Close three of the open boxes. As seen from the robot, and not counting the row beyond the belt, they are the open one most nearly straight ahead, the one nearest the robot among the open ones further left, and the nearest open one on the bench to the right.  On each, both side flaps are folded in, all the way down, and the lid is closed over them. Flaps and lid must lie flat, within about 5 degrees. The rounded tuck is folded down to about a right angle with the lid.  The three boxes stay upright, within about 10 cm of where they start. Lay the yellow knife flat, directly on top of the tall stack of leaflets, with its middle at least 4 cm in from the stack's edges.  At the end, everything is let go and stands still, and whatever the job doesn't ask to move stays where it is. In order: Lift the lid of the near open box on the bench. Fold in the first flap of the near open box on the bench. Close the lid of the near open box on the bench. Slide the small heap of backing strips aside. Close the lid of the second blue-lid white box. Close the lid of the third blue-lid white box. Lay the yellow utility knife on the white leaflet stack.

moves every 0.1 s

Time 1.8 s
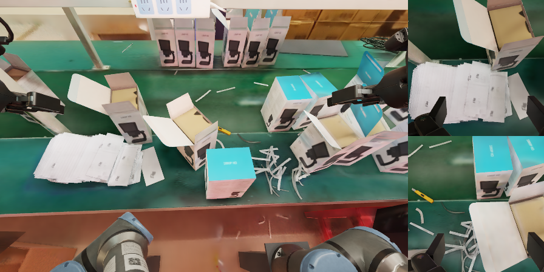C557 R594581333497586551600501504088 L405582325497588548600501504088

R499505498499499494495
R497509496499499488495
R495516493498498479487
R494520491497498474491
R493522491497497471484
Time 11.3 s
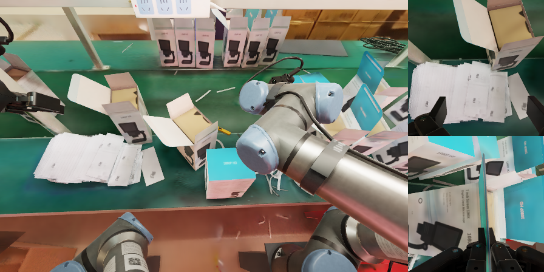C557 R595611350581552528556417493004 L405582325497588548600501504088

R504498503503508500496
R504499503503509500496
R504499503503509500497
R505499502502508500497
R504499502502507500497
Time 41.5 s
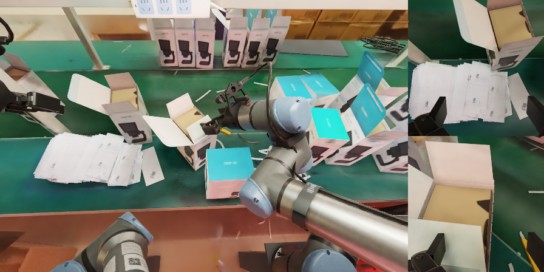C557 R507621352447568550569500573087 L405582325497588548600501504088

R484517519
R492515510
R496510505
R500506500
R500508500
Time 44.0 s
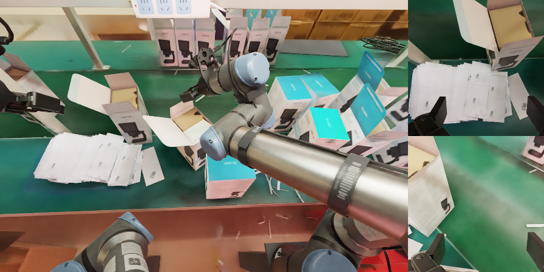C557 R490615377447568550569500573087 L405582325497588548600501504088

R518519464
R514523470
R512524478
R512520481
R508513490
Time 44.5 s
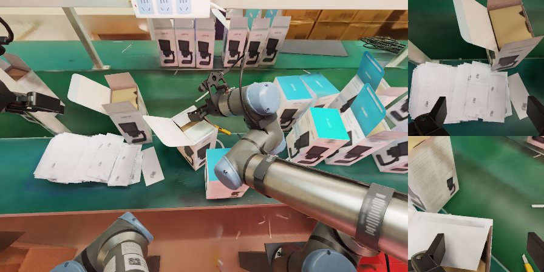C557 R497624365447568550569500573087 L405582325497588548600501504088

R503510496
R500507500
R500508500
R500507500
R500506500
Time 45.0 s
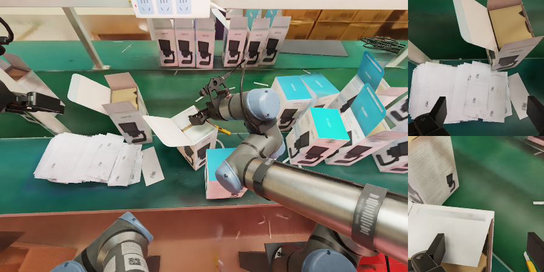C557 R497627364447568550569500573087 L405582325497588548600501504088

R505491494
R509476488500499499500
R520471465501497498500
R527477448502496497500
R529488434503496497500
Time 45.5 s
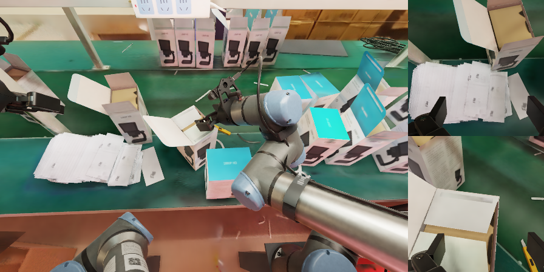C557 R505618351447569549566497575087 L405582325497588548600501504088

R525493434503496497500
R514498458502497499500
R506499482
hold
hold
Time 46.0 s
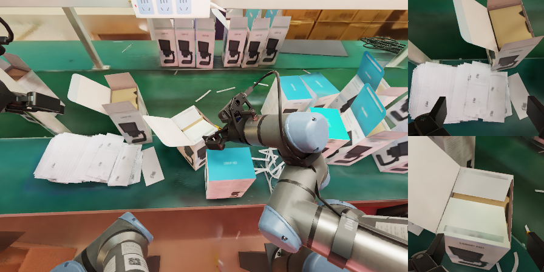C557 R509617337446568549564494577087 L405582325497588548600501504088

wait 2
R488503482501499499500
R477505464
R462507454
R456508458
R454508476
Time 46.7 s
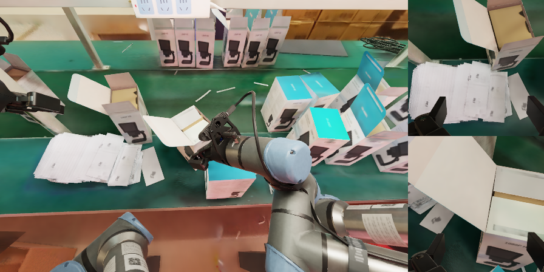C557 R496620322446568550563493578087 L405582325497588548600501504088

R458507492
R466504514
R471502523
R488493526
R501483521
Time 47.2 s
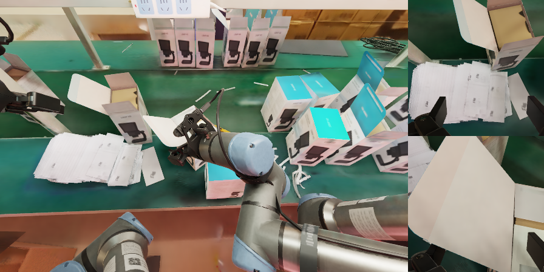C557 R484620328446568549563493577087 L405582325497588548600501504088

R514471518
R518465518
R528468524
R534475528499501501500
R541490531495506503500
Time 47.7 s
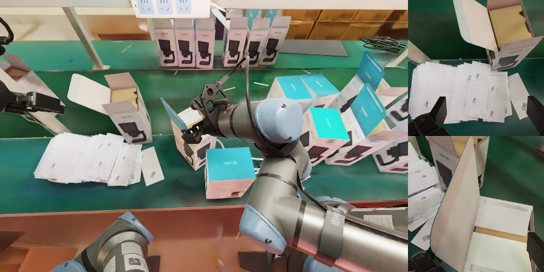C557 R495608339447569549564494577087 L405582325497588548600501504088

R542499528491511505500
R543514525486517508500
R540523521483520510500
R534533517483520511500
R530537514484518510500
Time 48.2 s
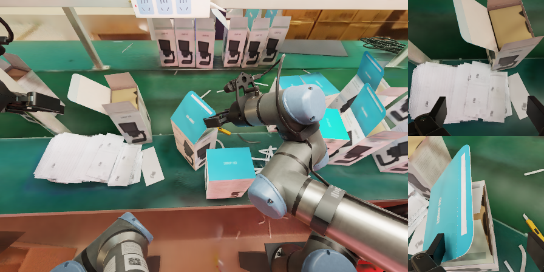C557 R513616349450572547581520556087 L405582325497588548600501504088

R521536510488514507500
R515533508490511506500
R508529505494508504500
R507528505495506503500
R511516508498503501500
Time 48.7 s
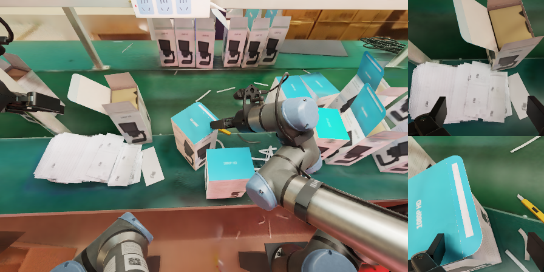C557 R519630352451574546586532540087 L405582325497588548600501504088

R517506513
R521498516
R520496516
R513503511
R506510505
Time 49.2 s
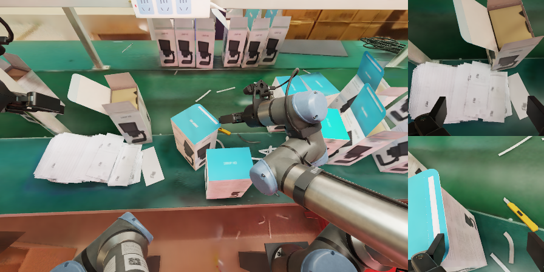C557 R526630358451574546586532540087 L405582325497588548600501504088

R500516500
R499516499
R500517500
R501519501
R502515501
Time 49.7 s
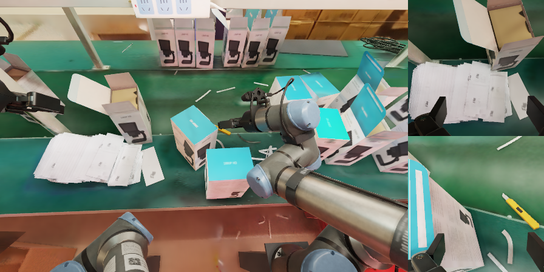C557 R526638358451574546586532540087 L405582325497588548600501504088

R500511500
R498506499
R497505498
R496502497
R496501497
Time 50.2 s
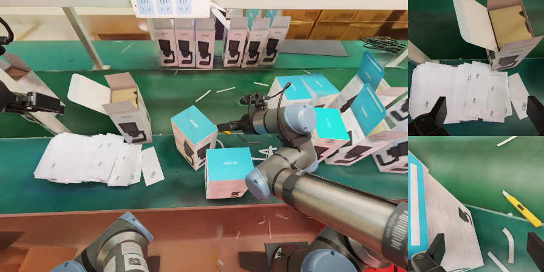C557 R525640357451574546586532540087 L405582325497588548600501504088

R498500498
hold
hold
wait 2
R499500499
R498500498
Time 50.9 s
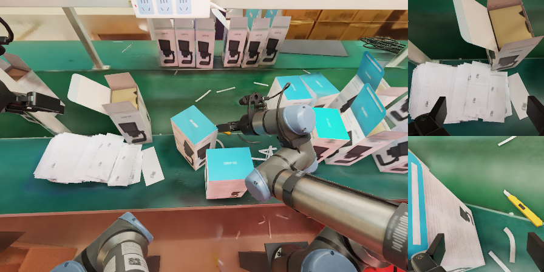C557 R525640356451574546586532540087 L405582325497588548600501504088

R497500498
hold
hold
hold
hold
